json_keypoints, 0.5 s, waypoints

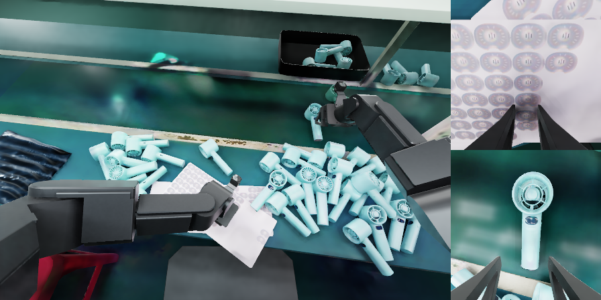R 666 -327 88, 39 14 -91, 6 -99 -12, 54. L 358 49 17, -1 1 -100, -57 -82 0, 26. Base. Camera 217 26 657, 50 0 -87, 0 -100 0
{"right": {"points": [618.9, -343.5, 196.9, 663.9, -290.8, 92.2, 668.4, -363.8, 83.3]}, "left": {"points": [358.9, 47.5, 136.5, 344.5, 29.7, 16.5, 370.7, 67.3, 16.6]}, "base": [0.0, 0.0, 0.000]}

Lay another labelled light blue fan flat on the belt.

{"right": {"points": [566.4, -331.0, 209.2, 602.5, -273.7, 103.5, 615.2, -346.4, 94.5]}, "left": {"points": [348.1, 45.6, 159.6, 333.1, 27.9, 40.0, 357.1, 62.4, 39.3]}}
